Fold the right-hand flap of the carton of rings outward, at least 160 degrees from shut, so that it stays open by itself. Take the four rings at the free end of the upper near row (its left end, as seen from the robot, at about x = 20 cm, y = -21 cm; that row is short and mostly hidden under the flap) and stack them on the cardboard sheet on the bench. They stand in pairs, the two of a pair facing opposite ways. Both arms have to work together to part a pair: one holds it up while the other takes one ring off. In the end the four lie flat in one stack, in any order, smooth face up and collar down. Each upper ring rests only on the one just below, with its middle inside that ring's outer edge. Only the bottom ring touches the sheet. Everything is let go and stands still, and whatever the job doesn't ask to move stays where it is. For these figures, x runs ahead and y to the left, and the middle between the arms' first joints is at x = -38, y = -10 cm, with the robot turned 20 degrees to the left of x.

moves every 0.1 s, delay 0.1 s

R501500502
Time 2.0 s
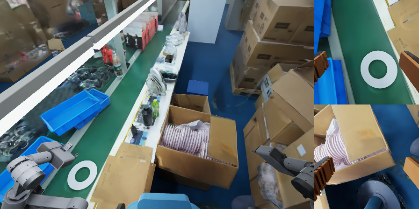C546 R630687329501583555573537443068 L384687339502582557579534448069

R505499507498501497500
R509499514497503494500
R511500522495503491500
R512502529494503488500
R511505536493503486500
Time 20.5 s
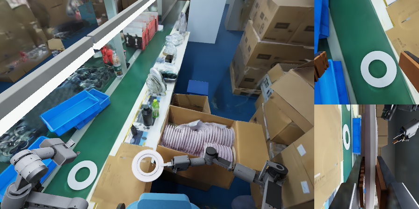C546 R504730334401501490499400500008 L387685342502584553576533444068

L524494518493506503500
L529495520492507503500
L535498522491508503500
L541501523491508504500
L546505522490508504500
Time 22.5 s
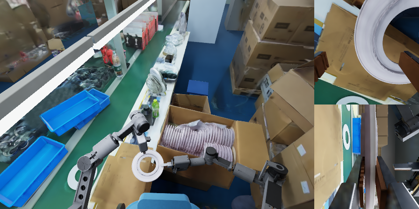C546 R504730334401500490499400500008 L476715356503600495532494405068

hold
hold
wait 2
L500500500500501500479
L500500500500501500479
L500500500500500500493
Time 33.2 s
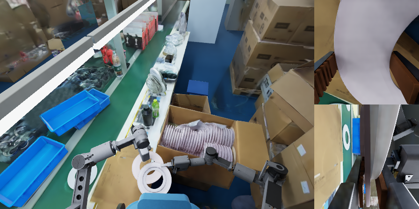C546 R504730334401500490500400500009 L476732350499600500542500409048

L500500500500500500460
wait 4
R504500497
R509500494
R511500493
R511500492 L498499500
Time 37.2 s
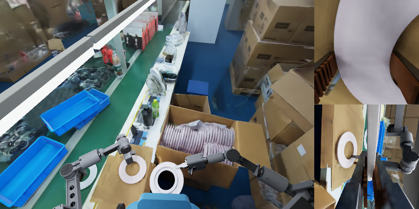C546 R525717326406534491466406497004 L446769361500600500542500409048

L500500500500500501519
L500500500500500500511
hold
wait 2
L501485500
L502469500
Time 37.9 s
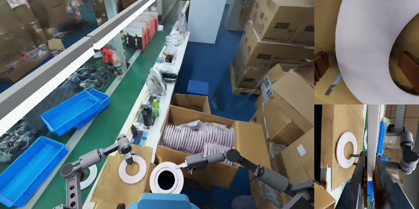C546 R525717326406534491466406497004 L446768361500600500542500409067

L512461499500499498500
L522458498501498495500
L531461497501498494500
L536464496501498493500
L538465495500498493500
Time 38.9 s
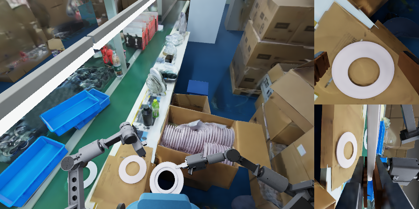C546 R525717326406534491466406497004 L475729357521598502547492412067

L537466496501498493500
L536467495500498493500
L530472496500498494500
L524478497501498495500
L513489498
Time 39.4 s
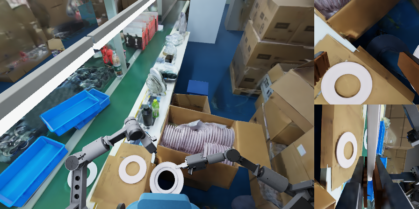C546 R525717326406534491466406497004 L493713355533594504550486414067

L504497499
hold
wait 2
R500500500521492503497
R500500500542484506497
R500500500546483506497
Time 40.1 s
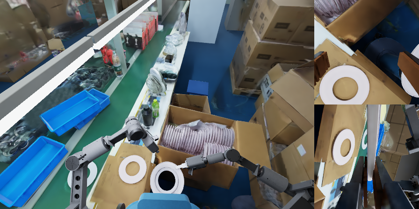C546 R525717326406534491470409471004 L495711354534594505550486414067

R501500500546483506497
R501499500546483507497
R500500500545483507497
R500500500546483507497
R500500500546483507497
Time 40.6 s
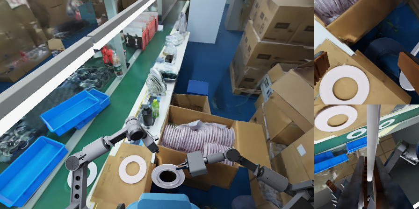C546 R525717326406534490499469405004 L495711354534594505550486414067

R500500500546484506497
R500500500546484506497
R500500500547483507497
R500500500546483507497
R500500500546483506497
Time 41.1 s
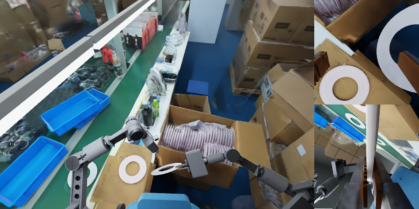C546 R525717325406534490529557423004 L495711354534594505550486414067

R500500500546483506497
R500500500546483506497
R500500500546483507497
R500500500525491504497
R500500501504499500497
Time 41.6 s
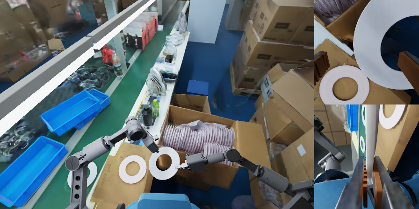C546 R525717326406534491534594502004 L495711354534594505550486414067

hold
hold
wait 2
L503517500
L511547497
L513551493
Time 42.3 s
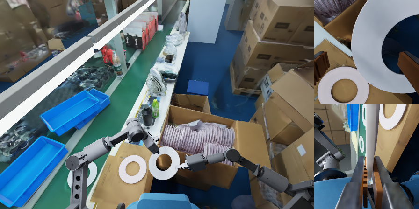C546 R525717326406534491534594503004 L497717354534594505550486415067

L506525495
L501505500
hold
hold
hold
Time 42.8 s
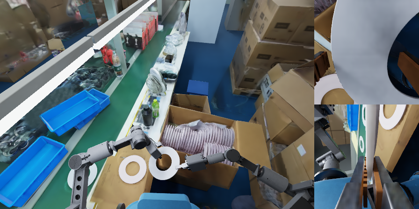C546 R525717326406534491534594503004 L499727352534594504550486414067

hold
L500500500500500500460
L500500500500500500460
L500500500500500500460
L500500500500500500460
L500500499500500500460
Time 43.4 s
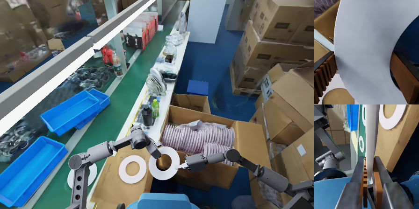C546 R525717326407534490534594503004 L499727352534594505550486415048

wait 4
R500500499500500500521
R500500500500500500521
R500500500500500500507
hold
hold
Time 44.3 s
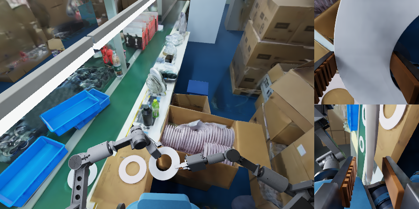C546 R525717326406534491534594503024 L499727352534594504550486414048

hold
R505497501
R510494501
R512493502
R513493502
R509495502
R517488508
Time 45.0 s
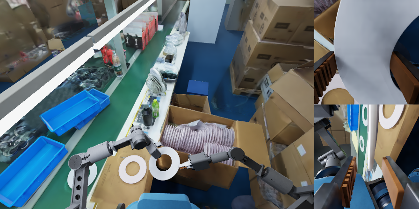C546 R530715326407534491534594503024 L499727352534594504550486414048

R527480513
R529476519500500500493
R528475521500500501493
R523478518
R519482516
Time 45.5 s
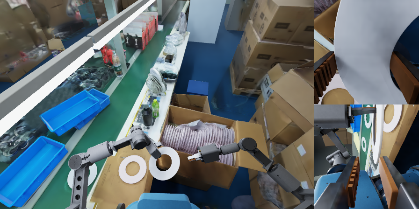C546 R543704334406534491534594503019 L499727352534594504550486414048

R510490509
R502497502
hold
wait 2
L489508505500500502490
L459531516500500507490
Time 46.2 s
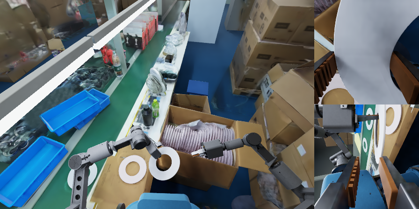C546 R547701337406534491534594503018 L498727353533594505550486415048

L423557523499501513490
L400574520498501518490
L393577508497500519490
L406565497496500517490
L439542493497501511490
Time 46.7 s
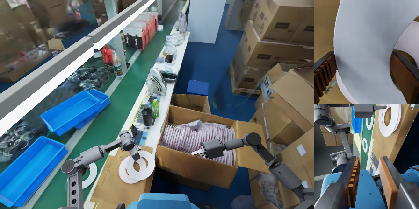C546 R547701337406534491534594503018 L455759362507600502551499414048

L477516496499501504490
L495503499
hold
hold
hold
L500500500500500500518
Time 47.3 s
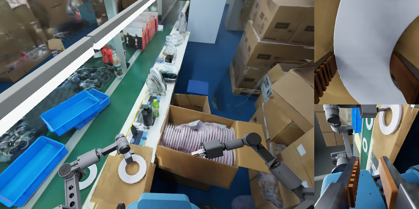C546 R547701337406534491534594503018 L444766360500600501550500414048

L500500500500500500518
L500500500500500500511
hold
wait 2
L500484500
L500467501
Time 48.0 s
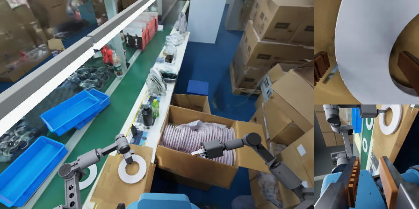C546 R547701337406534491534594503018 L444765360500600501550501414066

L499455503
L498449504
L498448505500501500482
L497448506500502500482
L497448507500502500493
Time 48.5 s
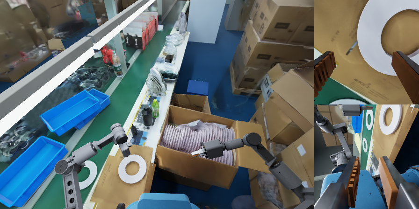C546 R547701337406534491534594503018 L443741362500600501549500413052

L497449507
L498457505
L499464504500501500500
L500481502
L500495500
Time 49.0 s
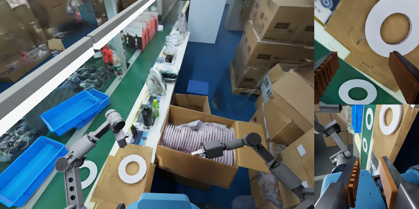C546 R547701337406534491534594503018 L441718366500600501548501412048

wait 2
R501503501500500499500
R502511503500500496500
R503521507499501492500
R506530511499501488500
R509538513499501485500
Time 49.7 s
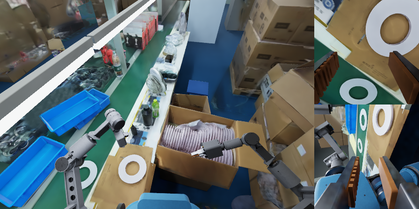C546 R548706339409541491541591502018 L442717366500600501548501412048

R512544516499502482500
R517548520499504480500
R521550522499504479500
R524550524500505477500
R527548526501506476500
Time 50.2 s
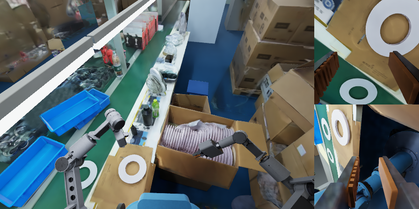C546 R558731349429570495571571495018 L442717366500600501548501412048

R530545528502506476500
R531540529502507477500
R532535530503508478500
R531529529504508479500
R529522528505507480500
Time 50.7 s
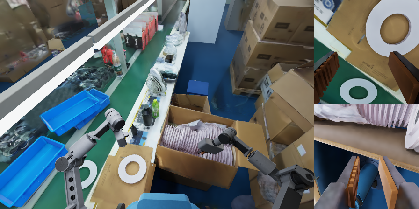C546 R575752364465594504592535484018 L442717366500600501548501412048

R527517526506507482500
R524512524506507484500
R519508521505506487500
R515505516504504490500
R510502511504503492500
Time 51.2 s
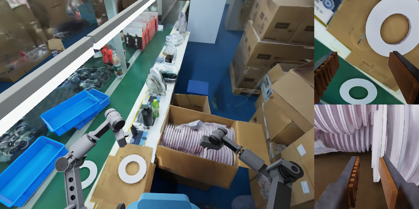C546 R588759377495599515596509474018 L442717366500600501548501412048

R506501507503502495500
R502501503
hold
hold
hold
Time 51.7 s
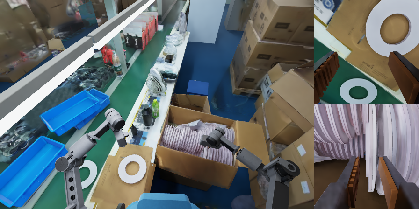C546 R591760379501598518596504472018 L442717366500600501548501412048

hold
R498503499
R496506497499501500500
R498508498
R499508499
R500506500
R500505500
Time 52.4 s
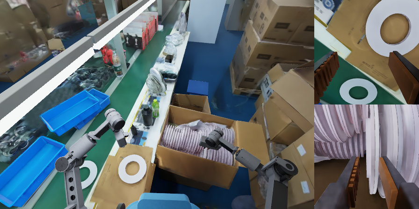C546 R590763378502598517596503471018 L442717366500600501548501412048

R503504499
R507503498
R505502499
R501503500
R499507500
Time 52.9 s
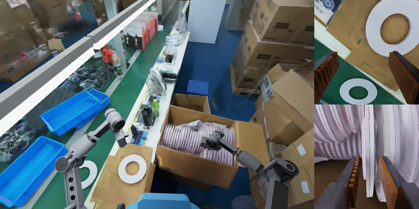C546 R591765378502598517596504471018 L442717366500600501548501412048

R499510500
R499510500
R499509500
R499506500
R500504500
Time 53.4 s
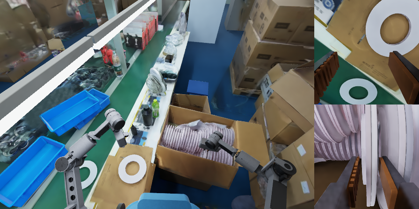C546 R591769378502598517596503471018 L442717366500600501548501412048

R500502500501500500482
R500501500500500500482
R500500500500500500493
R500500500500500500493
R500500500500500500493
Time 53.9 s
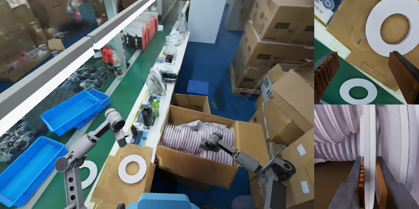C546 R591770378502598518596503471008 L442717366500600501548501412048

R499495501
R499491501
R499478502
R498467503
R499456505
R501449507
R501445507
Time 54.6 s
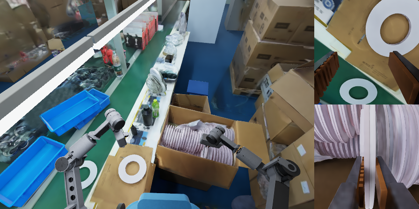C546 R591754379502599517596503471008 L442717366500600501548501412048

R500444506
R498444503
R496444501
R492445498500503503493
R487445496500505506493
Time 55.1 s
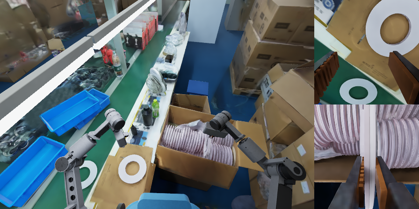C546 R591728382502598517596503471008 L442717366500600501548501412048

R480450486500509510493
R474455476500512513493
R473460469500512514493
R472464466500512514493
R472467465500513513493
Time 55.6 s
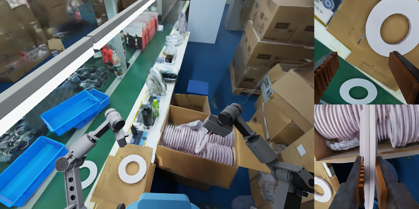C546 R578701371484597519584523452008 L442717366500600501548501412048

R471469466500512513493
R472470467500512514493
R474472468500512514493
R486484482500506508493
R497495496
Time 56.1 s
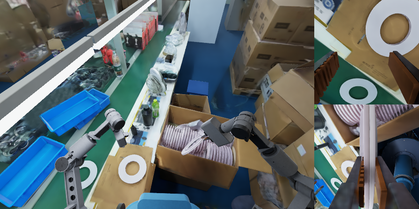C546 R563686354466591524563541435008 L442717366500600501548501412048

hold
hold
hold
R497504499498501501493
R488513497494502505493
R475525494487504510493
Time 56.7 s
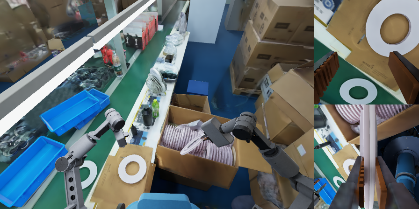C546 R561687354464590523561542433008 L442717366500600501548501412048

R465535489480507515493
R456541483473510518493
R451543478467513520493
R448541473461516520493
R448536471455519520493
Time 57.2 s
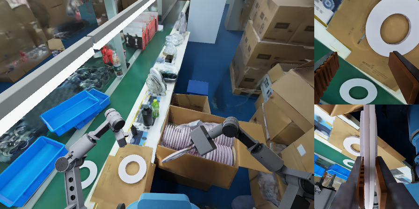C546 R539706346437577493534520408008 L442717366500600501548501412048

R450530472451521518493
R455524476448521516493
R460520480446521514493
R466518486446521511493
R473517493448520508493
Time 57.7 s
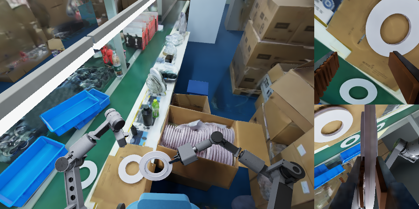C546 R514719334409531472503438422008 L442717366500600501548501412048

R479518498450518506493
R485519500456515504493
R490518501464511503493
R493515501473508502493
R496509500484505501493
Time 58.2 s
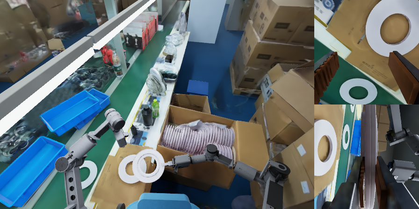C546 R505728334401502487499400491008 L442717366500600501548501412048

R499503500495502501493
hold
hold
hold
hold
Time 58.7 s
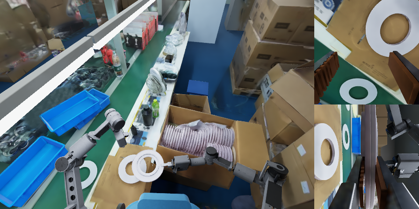C546 R504730334400500490500400500008 L442717366500600501548501412048

L508499500500501500500
L529497497499504499500
L553495492498508498500
L568496487497510497500
L570498482497510498500
L560500480497508499500
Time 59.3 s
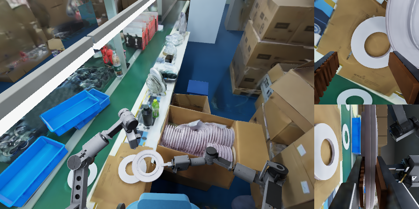C546 R504730334400500490500400500008 L464716361503600497537496407048

L539501485498505499500
L515501493
L503500499
L500500500
hold
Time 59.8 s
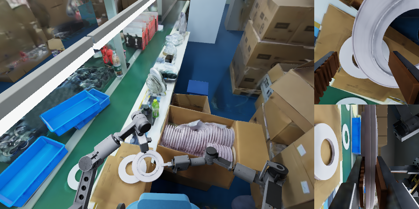C546 R504730334400500490500400500008 L477716355503600494531493405048

hold
hold
hold
L500509501
L499528502
L498541500
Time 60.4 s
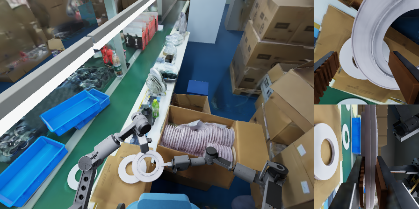C546 R504730334400500490500400500008 L478719355503600495531494405048

L499534498
L499515499
L499503500
hold
hold
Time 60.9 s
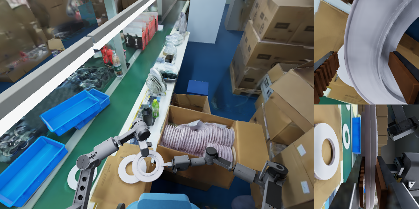C546 R504730334400500490500400500008 L477730355504600494531494405048

hold
L500501500
L500502500
L500503500
hold
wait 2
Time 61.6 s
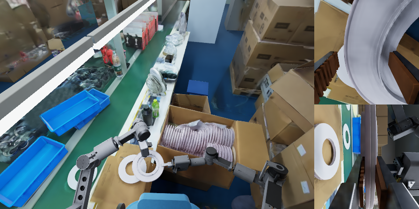C546 R504731334400500490500400501008 L477730355504600495531494405048

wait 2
L500500500500500500460
L500500500500500500460
L500500500500500500462
L500500500500501500462
L500500500500501500463
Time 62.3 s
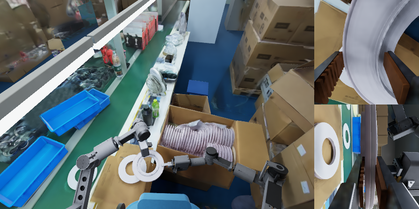C546 R504731335400500491500400500008 L478730355504600495531494405038

R500500500500500500507
hold
hold
hold
hold
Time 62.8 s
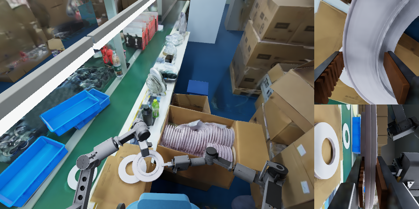C546 R504731335400500491500400500009 L478730355504600495531494405038

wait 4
L500497500
L500494500
L500496494
L500499488
L500500487
L501500486
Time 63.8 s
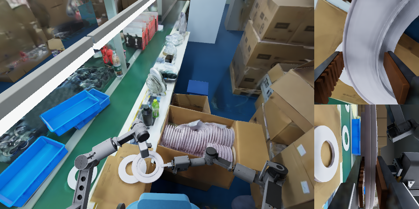C546 R504730333401500489500400500009 L477730353503600495532494406038

L503500485
R500501502 L504500485
R500501503 L505501485
R500501503 L506501485
R500501502 L507500485
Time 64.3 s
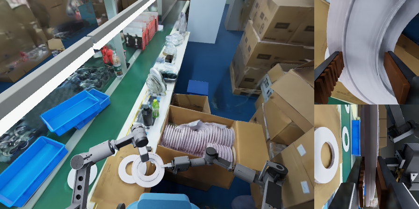C546 R504730332401499488501400500008 L477729347503600496534495406038

R500500502 L508500486
R500500502 L509500487
R500501502 L510500487
R500501503 L511500487
R500500503 L512500487
